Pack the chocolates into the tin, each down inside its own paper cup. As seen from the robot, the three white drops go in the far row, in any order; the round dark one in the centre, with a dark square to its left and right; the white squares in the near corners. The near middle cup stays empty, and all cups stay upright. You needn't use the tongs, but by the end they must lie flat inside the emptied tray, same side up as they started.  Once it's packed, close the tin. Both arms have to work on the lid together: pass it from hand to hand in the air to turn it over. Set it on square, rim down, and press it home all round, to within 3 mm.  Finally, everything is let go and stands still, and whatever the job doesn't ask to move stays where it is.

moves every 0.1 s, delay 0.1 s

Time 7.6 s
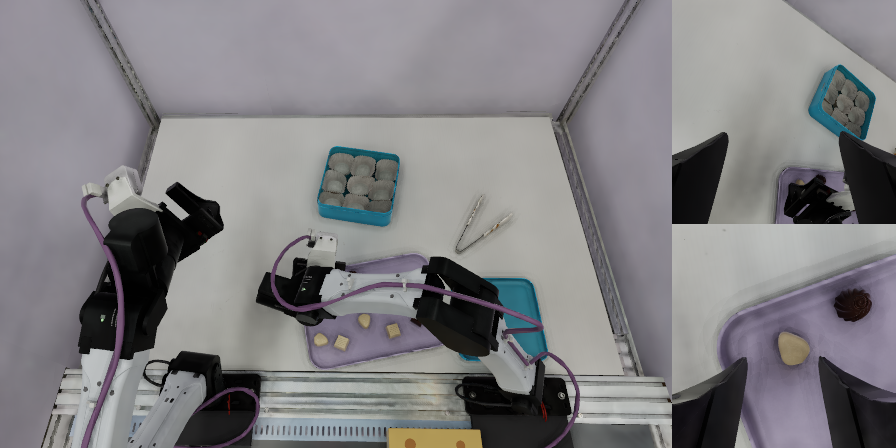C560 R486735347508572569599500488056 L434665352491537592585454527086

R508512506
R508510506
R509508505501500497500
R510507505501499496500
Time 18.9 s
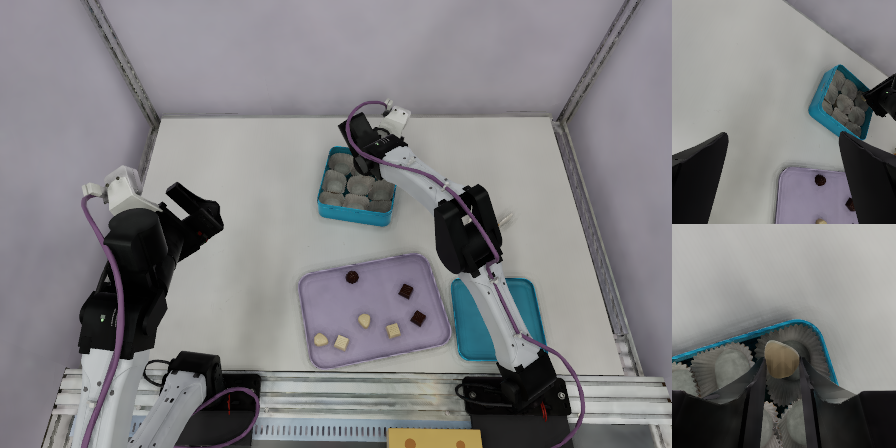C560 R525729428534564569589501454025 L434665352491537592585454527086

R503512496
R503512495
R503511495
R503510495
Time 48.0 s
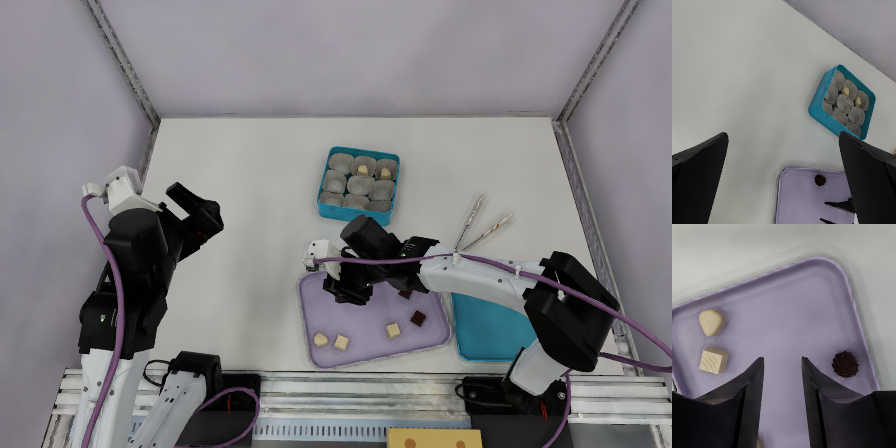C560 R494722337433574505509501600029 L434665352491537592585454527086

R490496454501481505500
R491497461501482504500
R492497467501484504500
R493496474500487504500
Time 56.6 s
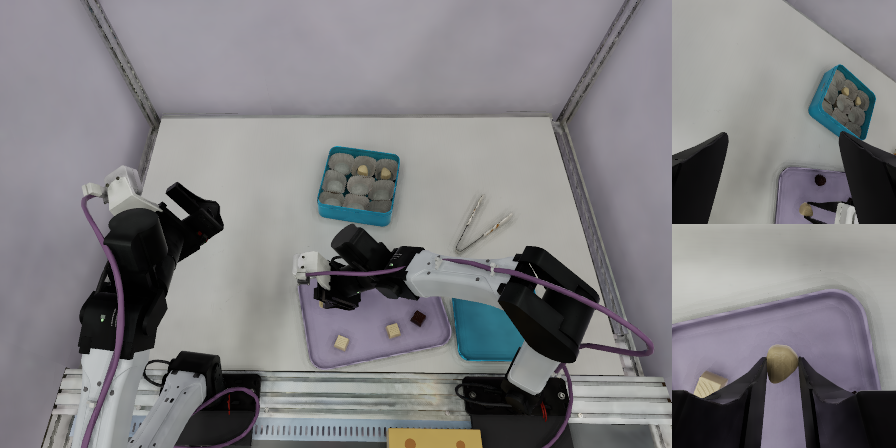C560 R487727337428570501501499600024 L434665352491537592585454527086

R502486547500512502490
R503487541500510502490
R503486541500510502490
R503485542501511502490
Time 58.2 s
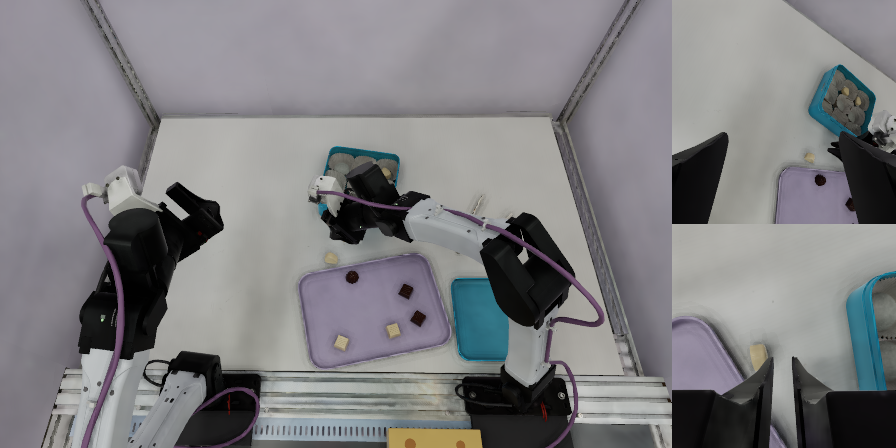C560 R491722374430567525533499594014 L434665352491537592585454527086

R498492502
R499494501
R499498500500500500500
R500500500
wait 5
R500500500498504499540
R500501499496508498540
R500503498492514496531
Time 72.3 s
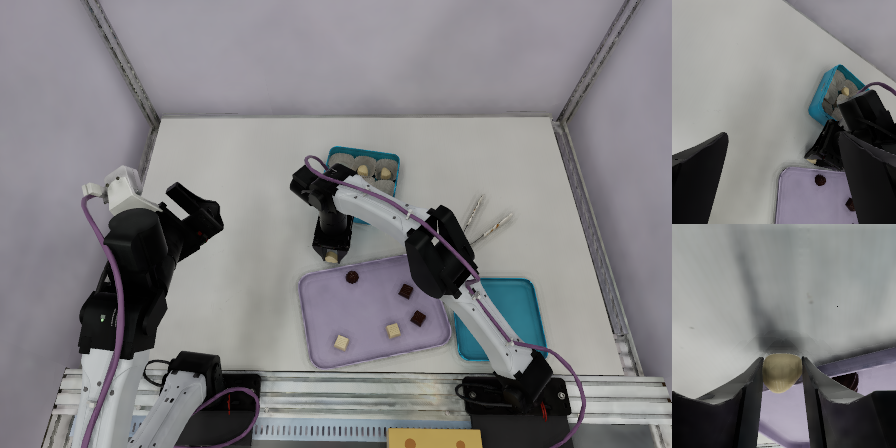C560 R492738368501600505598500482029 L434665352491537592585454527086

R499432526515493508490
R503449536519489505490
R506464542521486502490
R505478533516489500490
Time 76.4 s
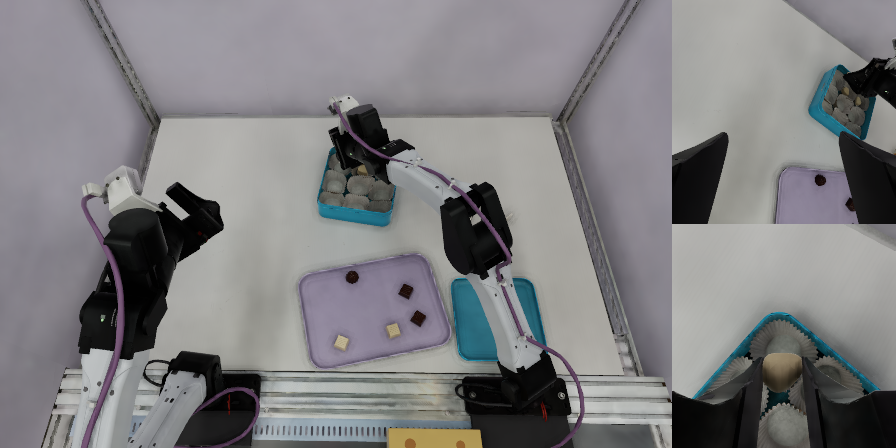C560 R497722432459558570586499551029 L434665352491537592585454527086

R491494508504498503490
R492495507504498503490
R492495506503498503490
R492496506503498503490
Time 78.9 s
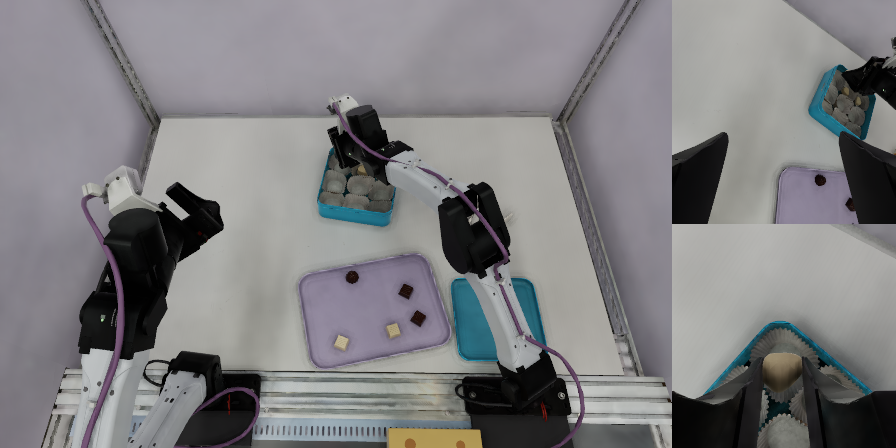C560 R496724433458556571586499551029 L434665352491537592585454527086

R496517504
R496514504502499502490
R495514504502498502490
R495515503
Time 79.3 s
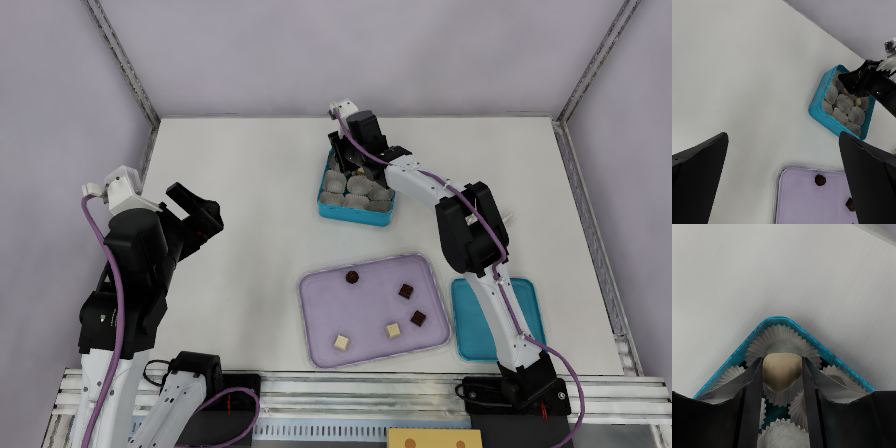C560 R496727433458556572586499551029 L434665352491537592585454527086

R496516502
R496516502
R496513502
R495511502
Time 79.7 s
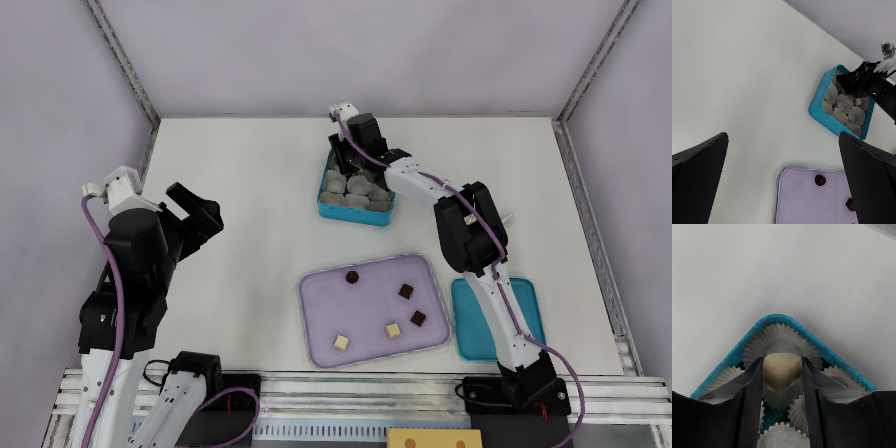C560 R496729434458556572586499551029 L434665352491537592585454527086

R495509502
R495508502
R495509501
R495509501
R495509501
R495509501
R495509501
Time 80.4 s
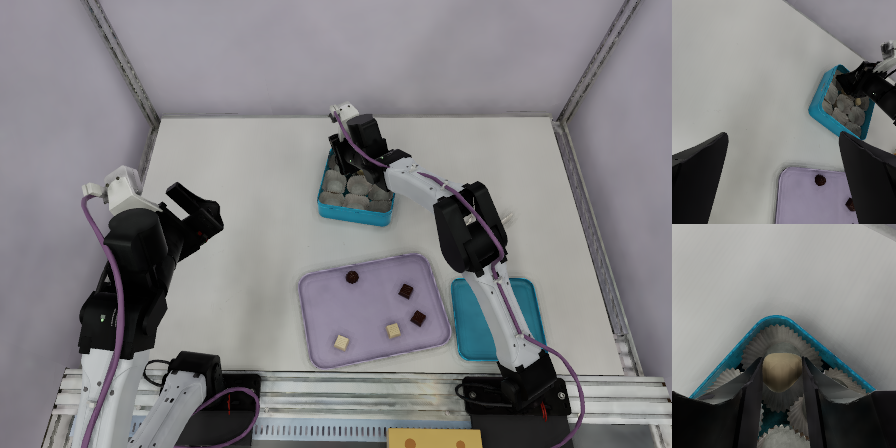C560 R496730434457555572586500551029 L434665352491537592585454527086

R496509501
R497507500
R497505500
R497504501
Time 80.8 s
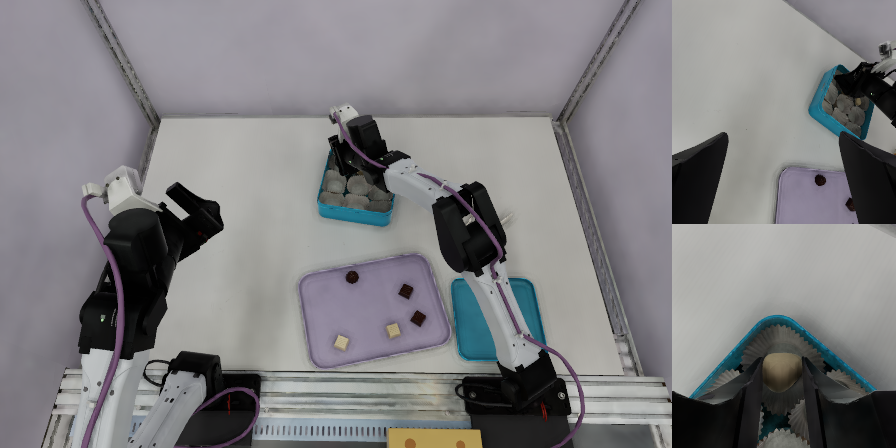C560 R496731434457555572586500552029 L434665352491537592585454527086

R497504501
R497503501
R497503501
R497503501
R497503501
R497503501
R497503501
R498504500
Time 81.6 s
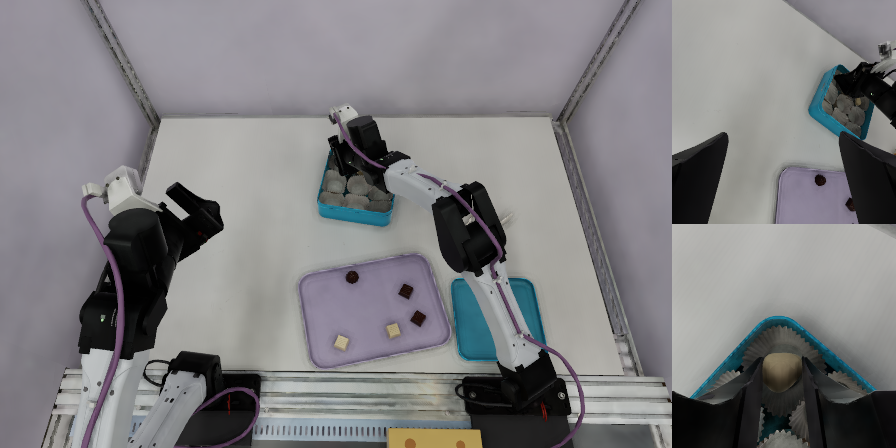C560 R496731434456554572585500552029 L434665352491537592585454527086

R499503500
hold
hold
hold
R499501500
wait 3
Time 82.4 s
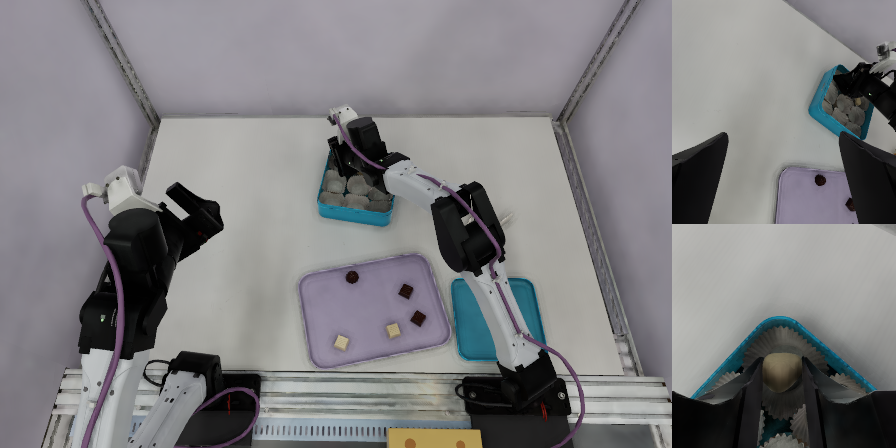C560 R495732434456554571585500553029 L434665352491537592585454527086

hold
hold
R500500499501500500514
R500500500501501500505
hold
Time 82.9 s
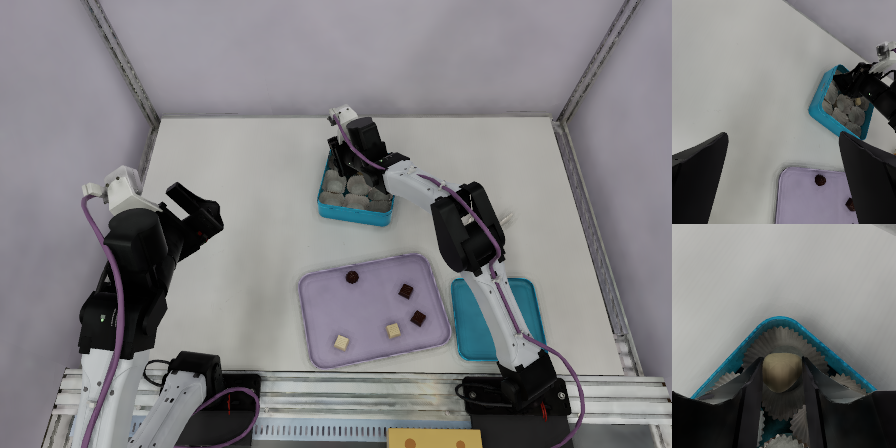C560 R495732434456554572585500553033 L434665352491537592585454527086

R501498500
R502498501
R502499500
R502499500
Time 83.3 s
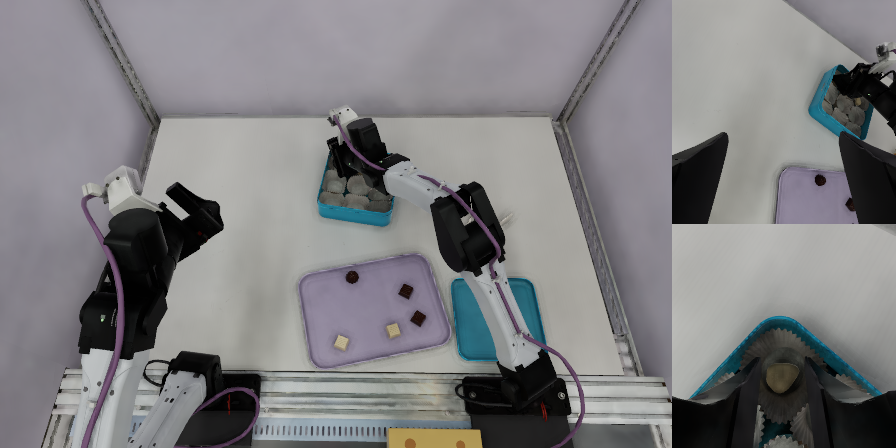C560 R495732434456554572585500553034 L434665352491537592585454527086

hold
R502499500
R502489499
R502481498
R503462496
R505443495501500500500
R506428486500501500500
R504429489
R503422482502502502500
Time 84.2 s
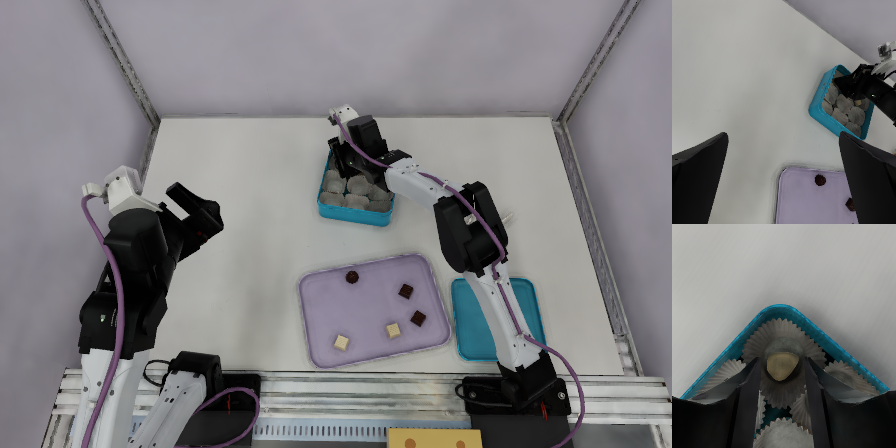C560 R497729432457558569585500553034 L434665352491537592585454527086

R503440472500505501500
R504459458496507500500
R504474448493508499500
R502484457494507499500
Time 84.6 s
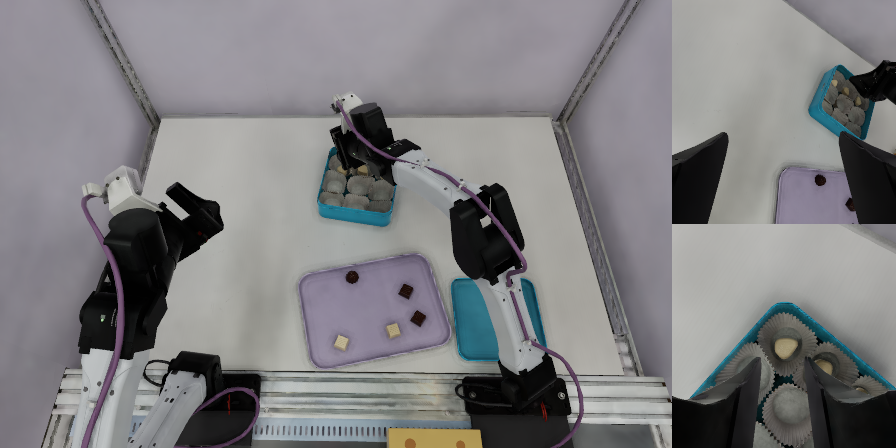C560 R498716425458558570586500551034 L434665352491537592585454527086

R503487459494508499500
R507487459494510499500
R510487452493511498500
R506481462495509499500
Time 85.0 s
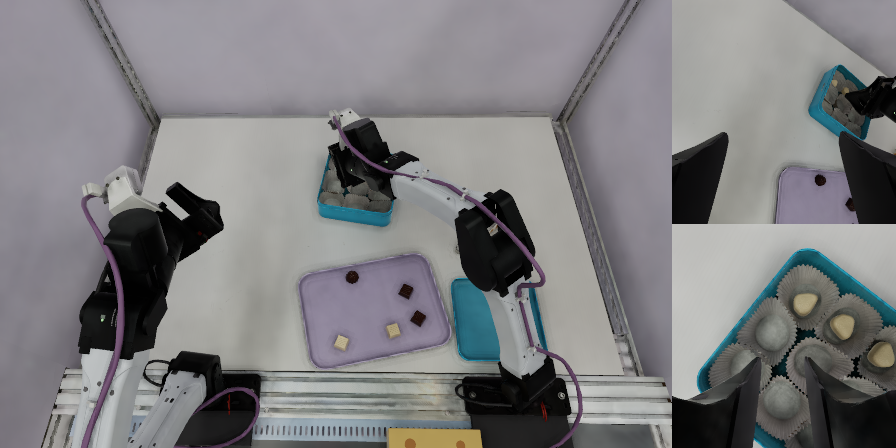C560 R499719413464565567588501547034 L434665352491537592585454527086

R505479462496509500500
R506483460495510499500
R511489451493511497500
R508488460494510498500
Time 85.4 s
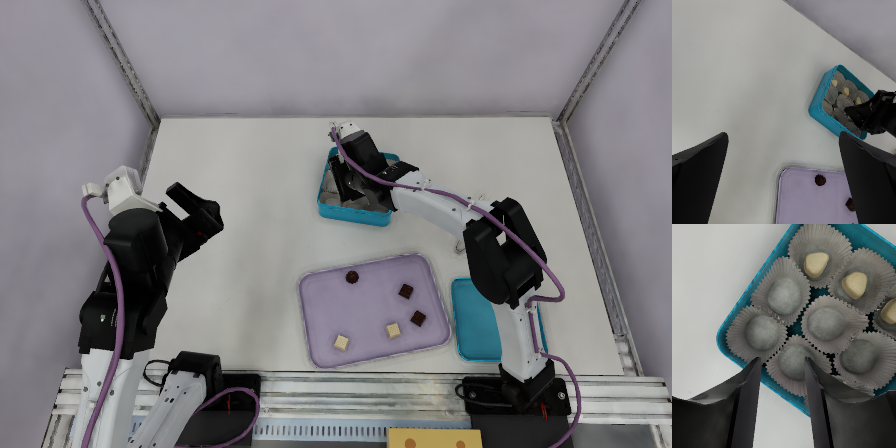C560 R500718402468569565591502542034 L434665352491537592585454527086

R508488459494510498500
R510489458494511498500
R514492451492512497500
R511490459494510497500
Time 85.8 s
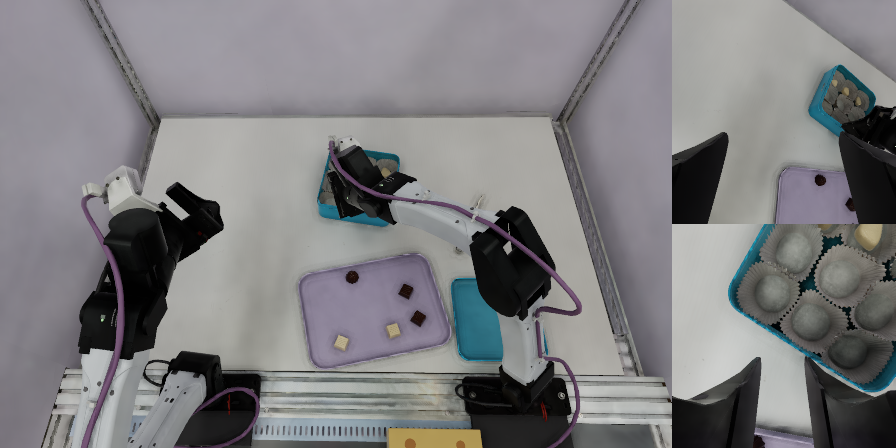C560 R500719390474575561593502537034 L434665352491537592585454527086

R511491459495510497500
R512494458494511497500
R515498450493511496500
R513495460495510497500
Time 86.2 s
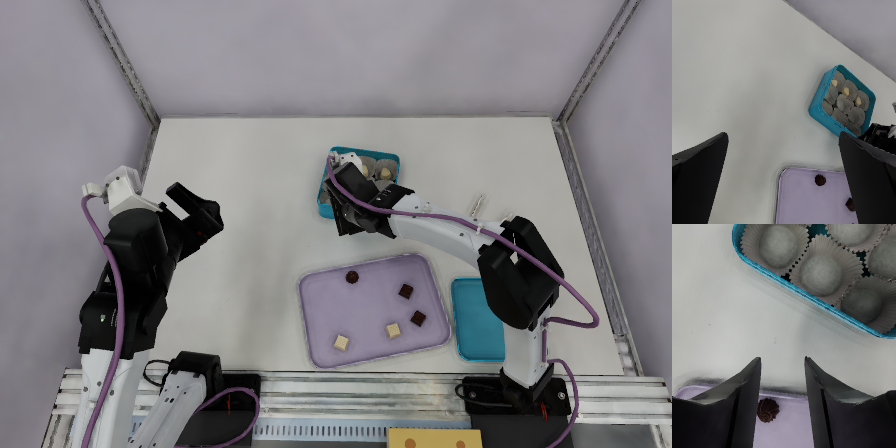C560 R501720379479579557595503532034 L434665352491537592585454527086

R513495460495510497500
R514496461495511496500
R515498461495511496500
R514500461494510495500
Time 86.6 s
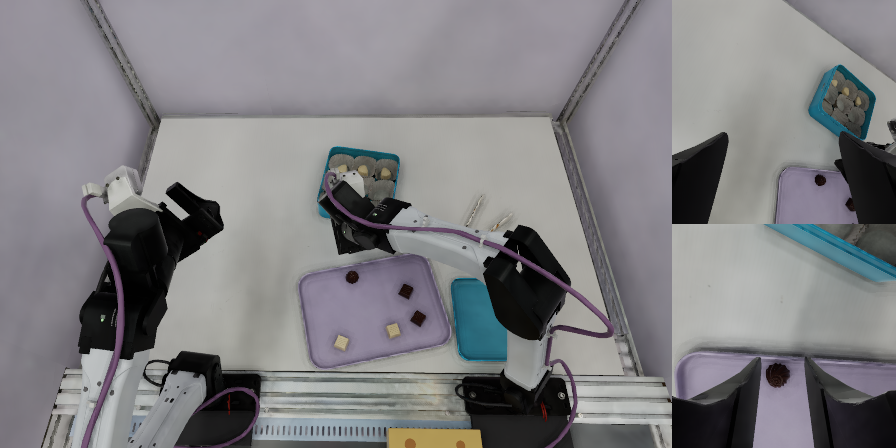C560 R502722367483583553596503527034 L434665352491537592585454527086

R513500466495510496500
R513499472496510496500
R513498477497509496500
R511498484499507496500
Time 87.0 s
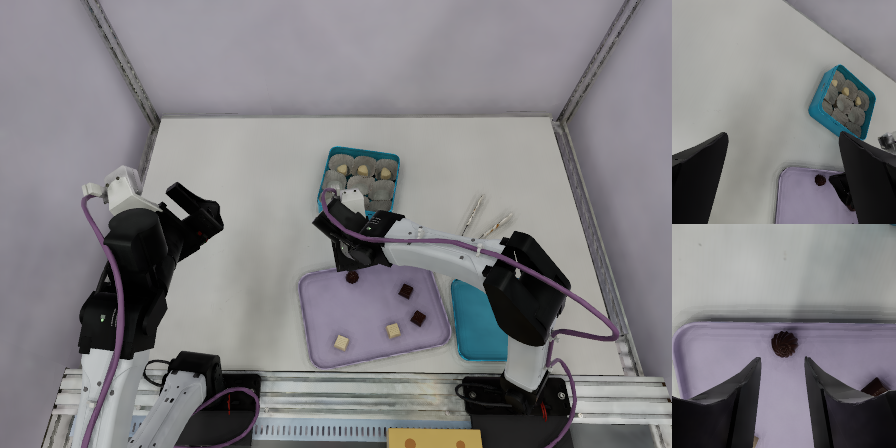C560 R502725358487587548598502522034 L434665352491537592585454527086

R509498489501506497500
R508500492501505497500
R507502494502504497500
R505501496502503497500
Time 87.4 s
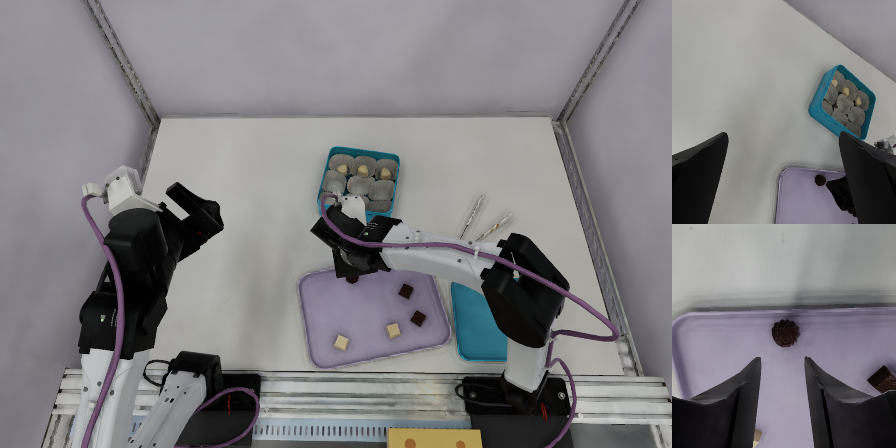C560 R502726356489588546598502519034 L434665352491537592585454527086

R504502498502503497500
R503503499502503497500
R504503499502503497500
R505503499502503496500
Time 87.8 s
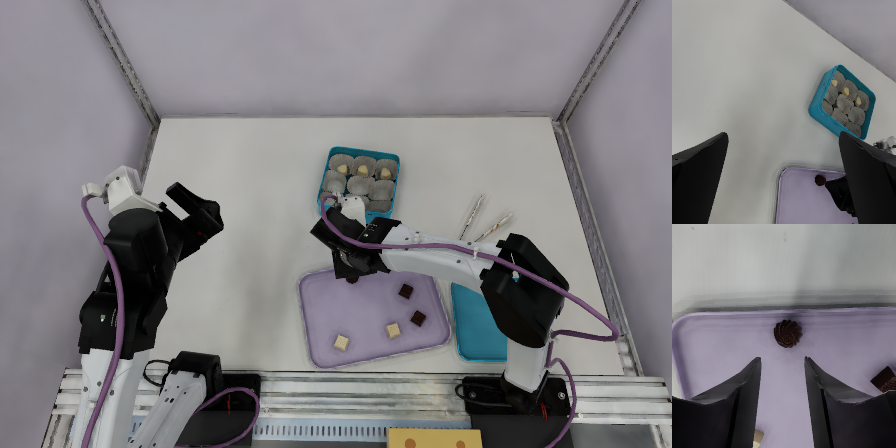C560 R502727356489588547598503519034 L434665352491537592585454527086

R506502498502503496500
R506501497502503496500
R506501497501503496500
R507501497501503496500
R507501497501503496500
R507501497501503496500
R507501497501503496500
R507501497501502496500
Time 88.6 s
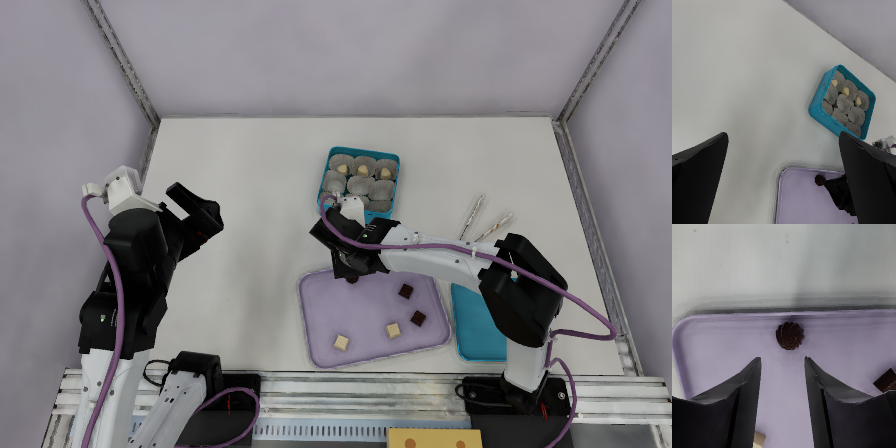C560 R501727356488587547598503518034 L434665352491537592585454527086

R507501497501502496500
R507501497500501496500
R507502498500501496500
R506502498500501496500
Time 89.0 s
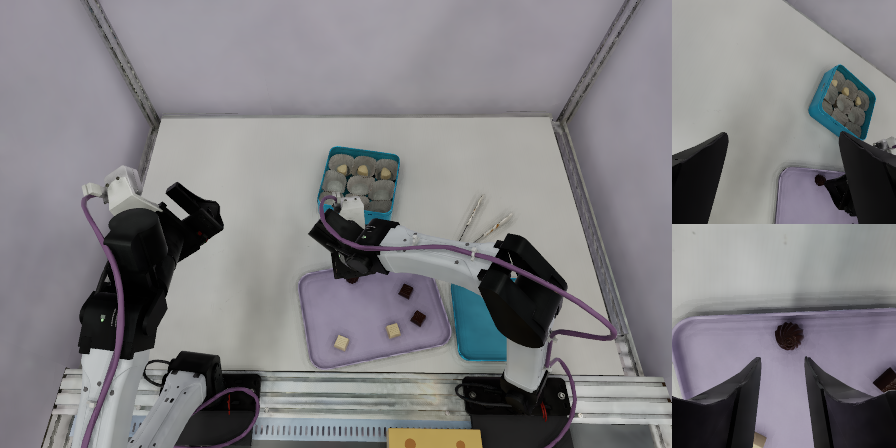C560 R501727356489587548598502517034 L434665352491537592585454527086

R506502498500501497500
R506501497500501497500
R505501497500501497500
R505501497500501497500
R505501497
R506501497
R506501498499501497500
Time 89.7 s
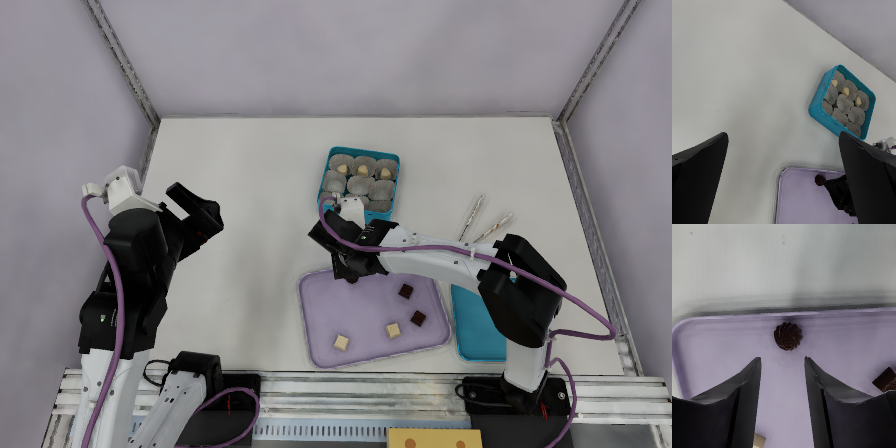C560 R502727356490587549599502517034 L434665352491537592585454527086

R505501498
R504501498
R503500499
R503500499
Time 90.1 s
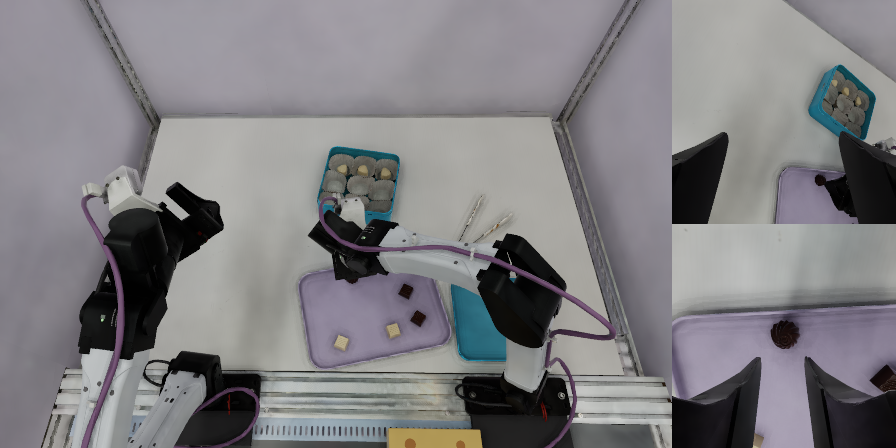C560 R502728355492587548599500517034 L434665352491537592585454527086

R502499499
R501498500
R501498500
R501504501501500499522
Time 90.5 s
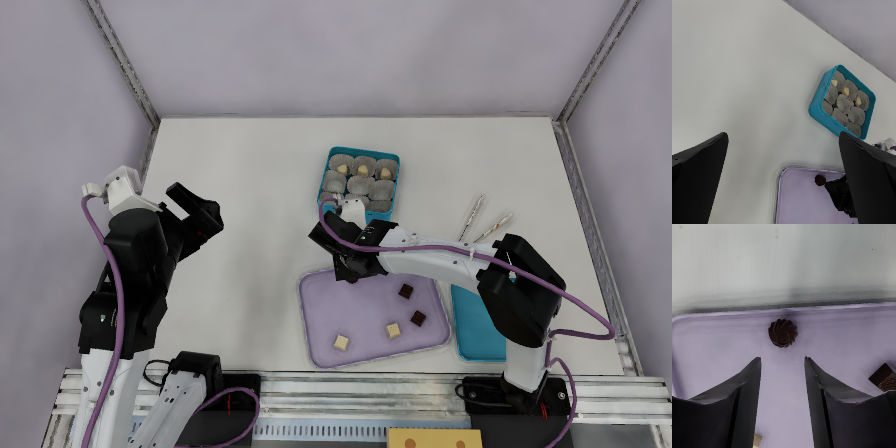C560 R503728355492588548599500516034 L434665352491537592585454527086

R500510503501500500522
R500516504501500500516
R499520505
R499518506
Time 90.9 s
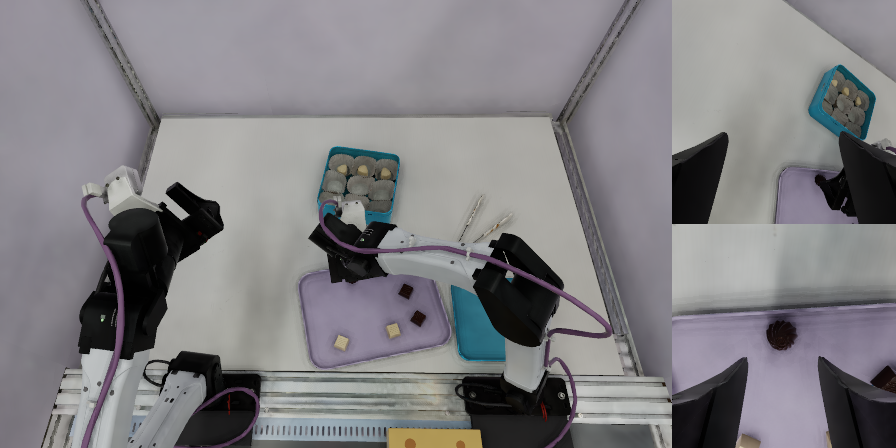C560 R503731355493588547599499516055 L434665352491537592585454527086

R498512507
R498509507
R498507507
R499509507
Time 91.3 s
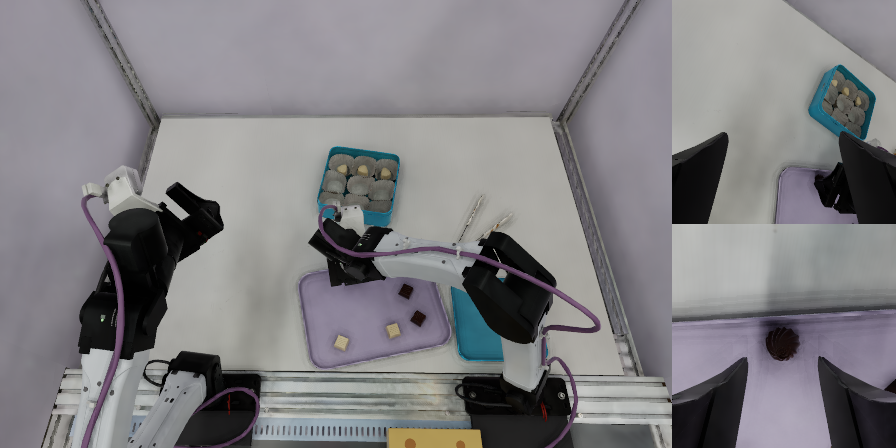C560 R502735355493588547599499516055 L434665352491537592585454527086

R500509506
R501508506
R501507506
R502504506
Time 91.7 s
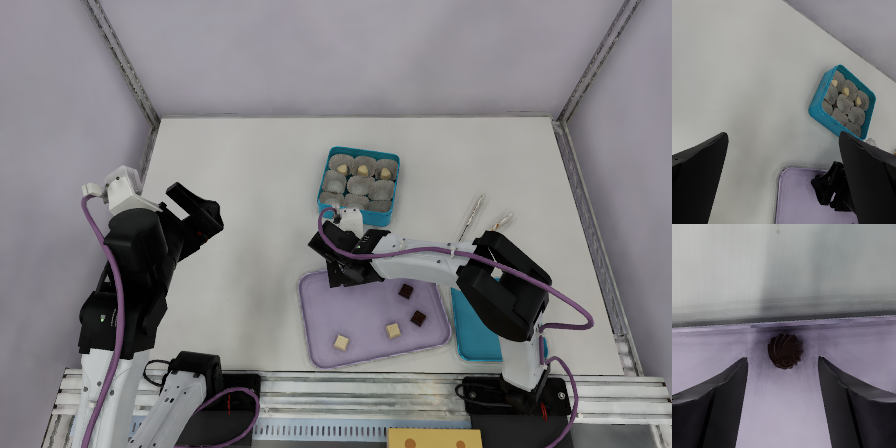C560 R502737356493588548599500516055 L434665352491537592585454527086

R502503505
R502502504
R502501504
R502501504
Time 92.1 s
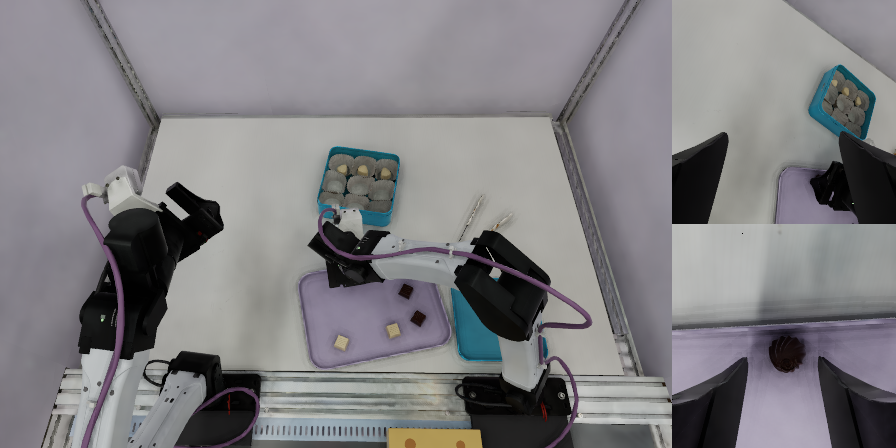C560 R502738356492588548599500516055 L434665352491537592585454527086

R503501504
R503501504
R503501504
R503501504
R503501504
R502501503
R501500503
R501500502
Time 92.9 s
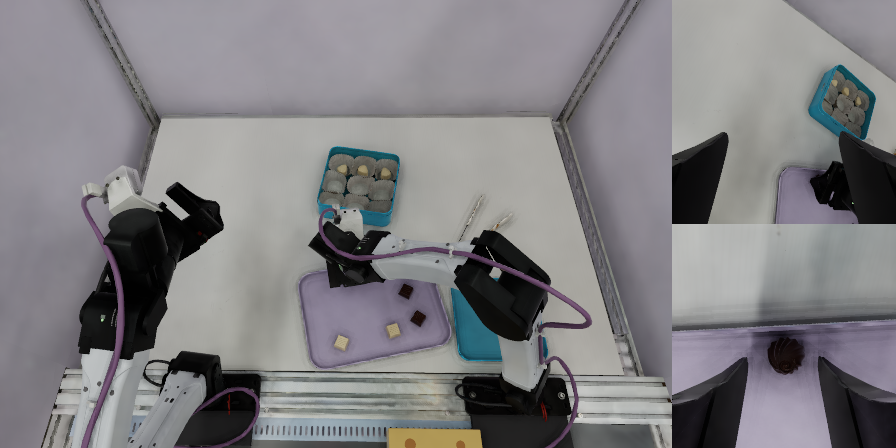C560 R502738356492587548599500516055 L434665352491537592585454527086

hold
hold
hold
R500500500500500499460
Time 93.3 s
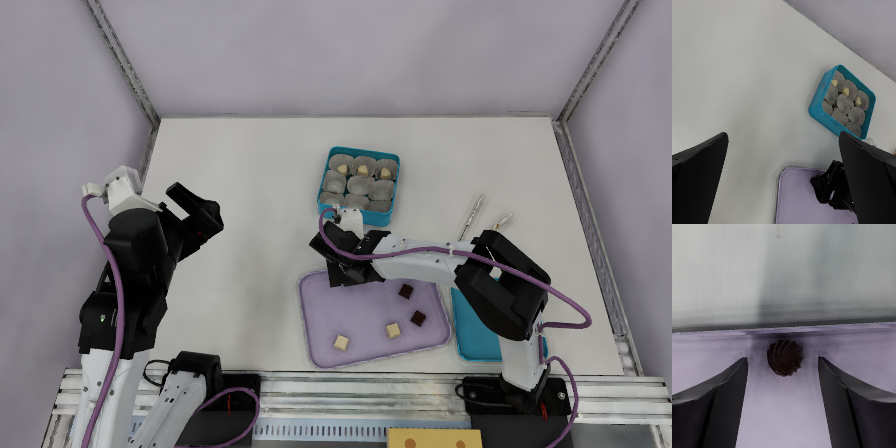C560 R502738357492587548599500517055 L434665352491537592585454527086

R500500500500500499460
R501500500500500499470
R500499500500500500488
R500499500500500500488
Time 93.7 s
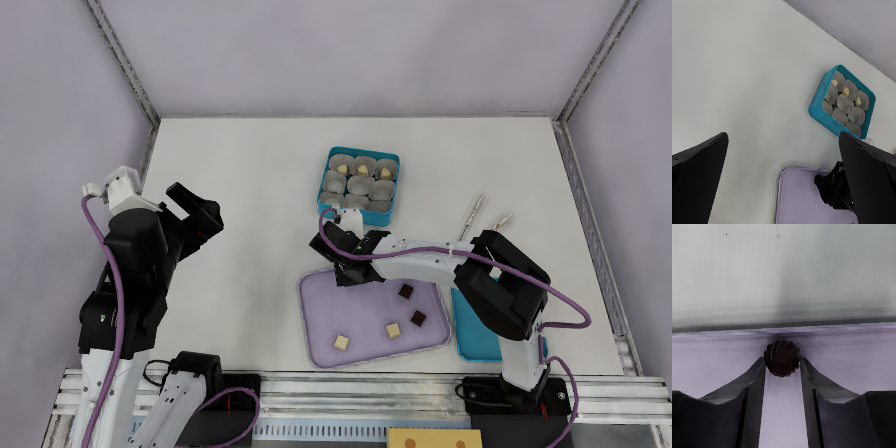C560 R502739357492587548599500517027 L434665352491537592585454527086

R500499500500500500488
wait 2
R500490500
R500480501
R502460511500499501490
R503441522500498502490
R502436535502496503490
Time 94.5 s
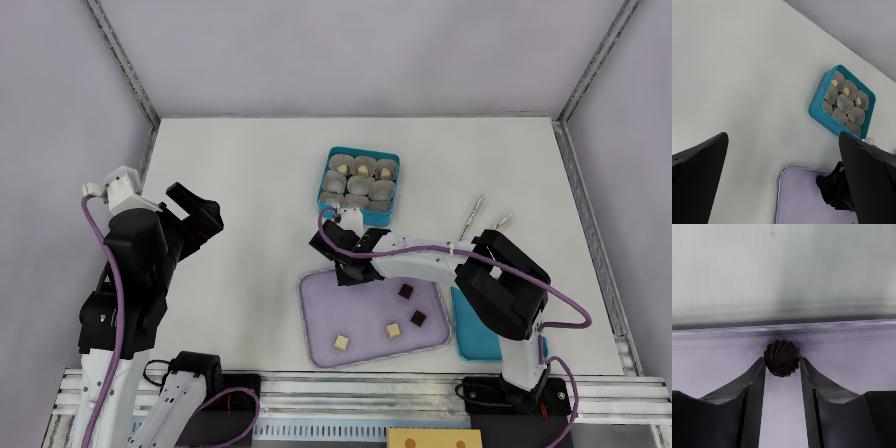C560 R503736358494588547599497517027 L434665352491537592585454527086

R502441539502495504490
R503454535500493503490
R502469521498492501490
R501477523498492501490
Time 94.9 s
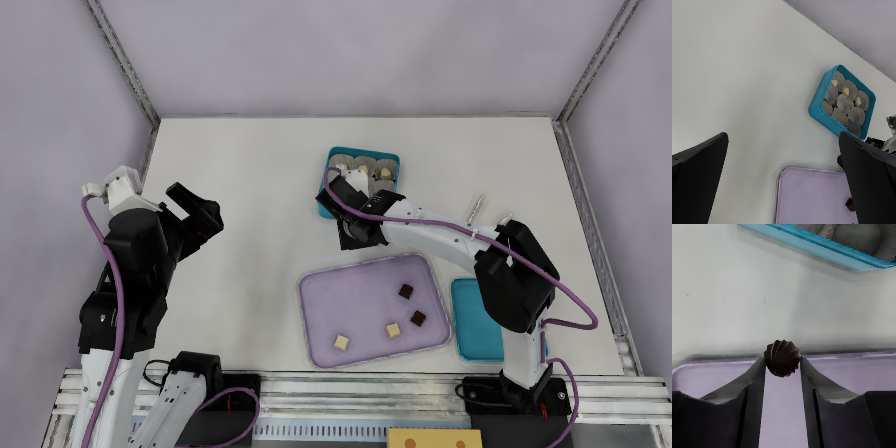C560 R505721372492586551599500517027 L434665352491537592585454527086

R500485526497491500490
R500487533497491500490
R498487527498492501490
R500488529499492502490
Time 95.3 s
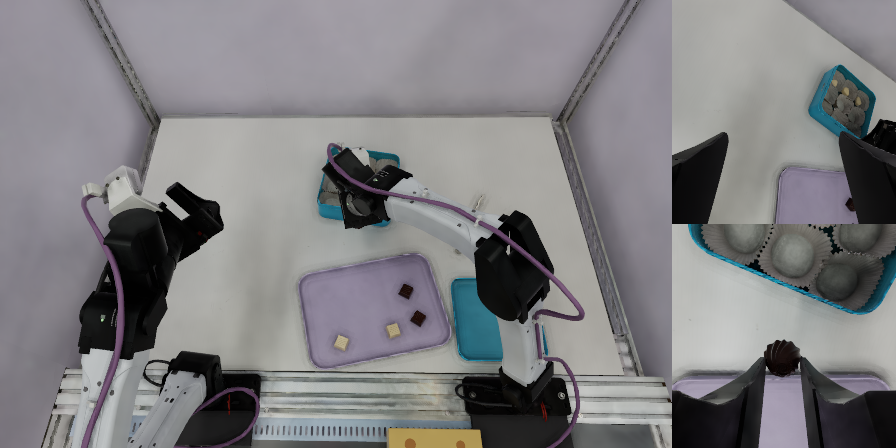C560 R506717382490586550598499521027 L434665352491537592585454527086

R499489530499492502490
R497490538499491502490
R495492529499492503490
R499495531499492502490
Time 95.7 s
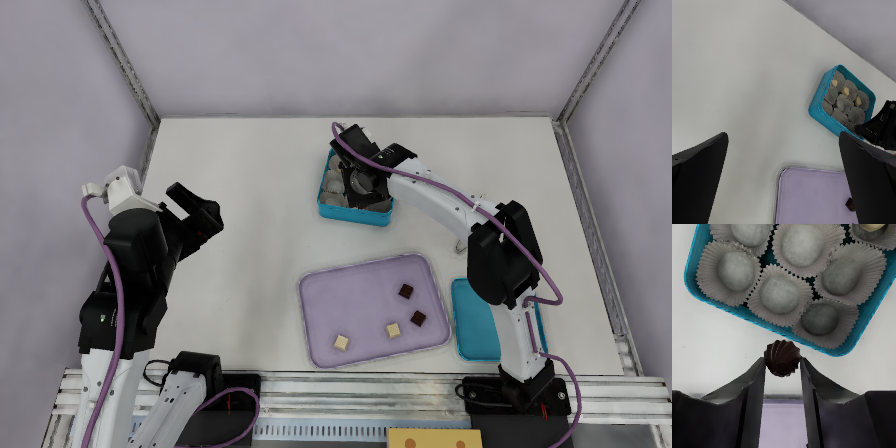C560 R508716394488585551597498525027 L434665352491537592585454527086

R499496530498492502490
R496495535499492503490
R495499532499492503490
R497502524499492502490
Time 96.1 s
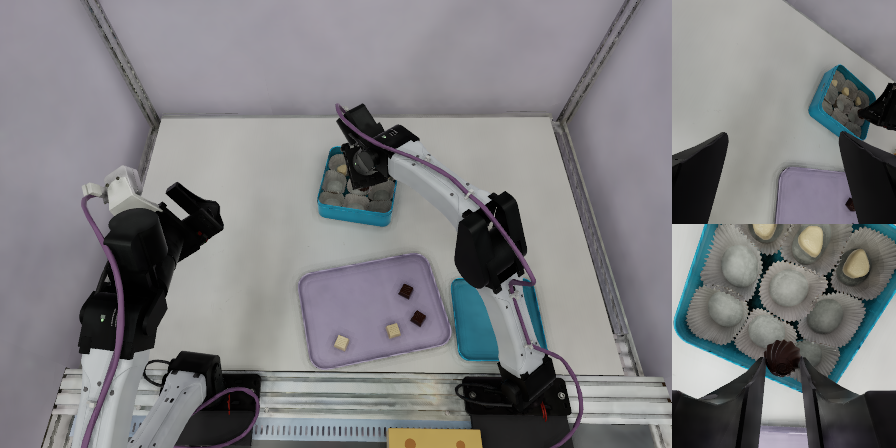C560 R509716405487585550596498529027 L434665352491537592585454527086

R496502519499492502490
R493499513499493503490
R491498511499494504490
R490498508499496504490
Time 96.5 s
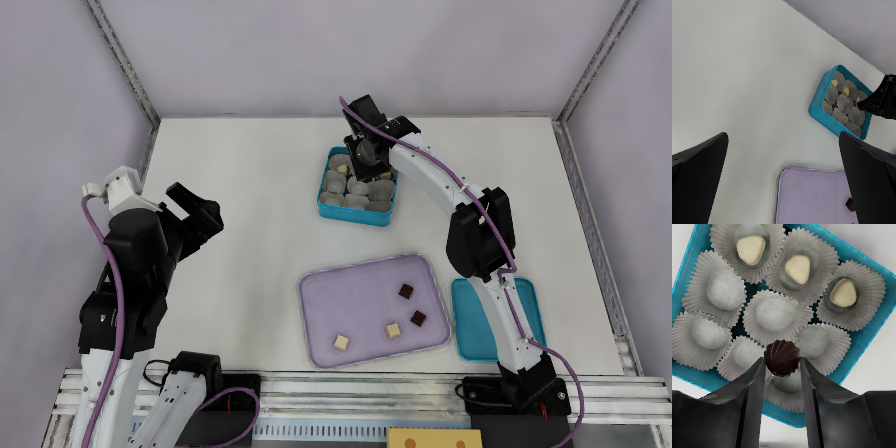C560 R511719413486586549595497532027 L434665352491537592585454527086

R490498506500496504490
R490500505499497504490
R491499505500497504490
R490499507500498504490
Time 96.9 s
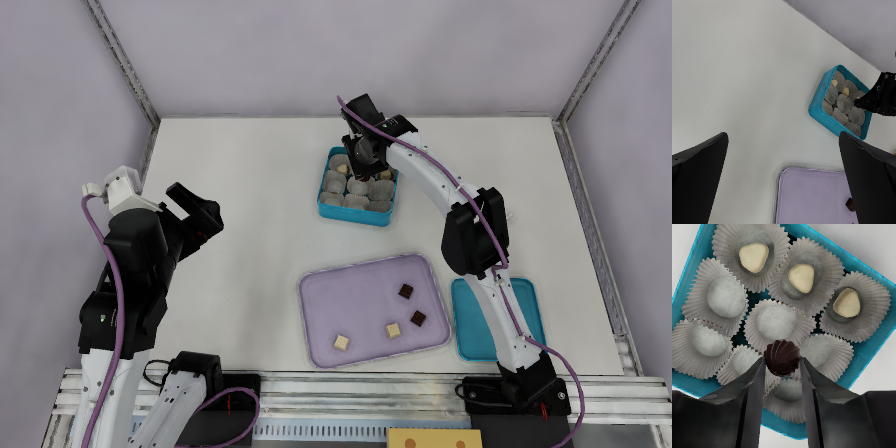C560 R510721415485586549594497534027 L434665352491537592585454527086

R491499505500498504490
R490496504500498504490
R492494502500498504490
R492492502500498504490
